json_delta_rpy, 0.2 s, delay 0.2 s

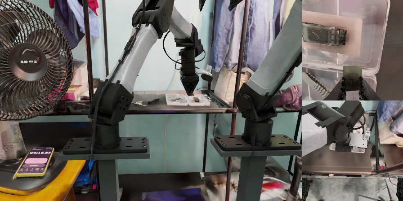R 222 -134 374, 69 2 -72, 2 -100 0, 94. L 405 -107 54, 19 -13 -97, -98 2 -20, 16. Camera -471 102 251, 97 -4 -25, -4 -100 0

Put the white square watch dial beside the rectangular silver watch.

{"left": {"position": {"x": 0.3, "y": -0.3, "z": -0.4}, "rotation": {"roll": -0.1, "pitch": 0.1, "yaw": 0.2}, "grip": 0.13}}
